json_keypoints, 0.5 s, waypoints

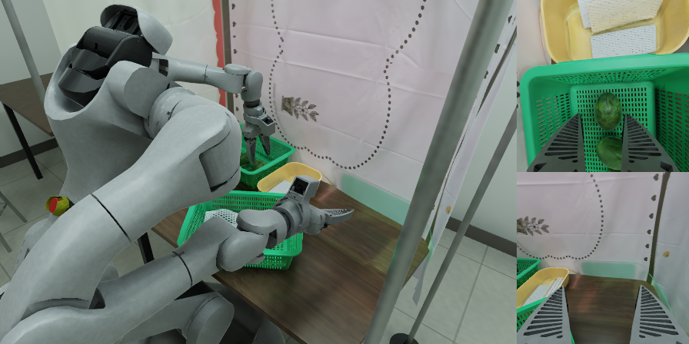R 337 -256 221, 93 0 -37, 0 -100 -1, 119. L 578 172 82, 15 -2 -99, -97 17 -15, 72. Camera -302 -542 782, 64 52 -56, 63 -77 0
{"right": {"points": [225.8, -256.2, 265.9, 337.4, -186.3, 222.2, 337.1, -325.4, 220.6]}, "left": {"points": [559.6, 174.5, 200.6, 532.6, 179.6, 75.0, 622.6, 164.1, 89.0]}}

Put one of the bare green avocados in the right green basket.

{"left": {"points": [556.3, 174.9, 149.1, 531.6, 179.3, 24.5, 613.9, 165.9, 36.1]}}
